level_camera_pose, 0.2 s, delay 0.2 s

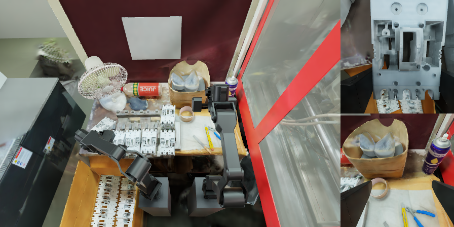R 171 699 507, -1 64 77, 100 1 0, 86. L -316 896 343, 9 96 27, 98 -3 -21, 73. Camera 978, -2 85 53, 100 2 0
R543675377499564577600501500086 L421724336509596527598497479073

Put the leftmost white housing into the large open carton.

L420722336508596526598497480060
